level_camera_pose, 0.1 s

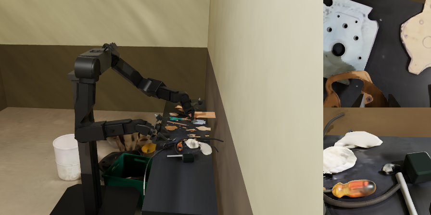R 33 713 1472, 92 38 -10, -10 -3 -99, 99. L 204 751 1845, 35 94 5, 13 0 -99, 22. Camera 803, 0 34 94, 100 0 0
R508678618592538490490497401099 L551688711535594505513500401022

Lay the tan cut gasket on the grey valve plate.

L559688716534594505515500401017
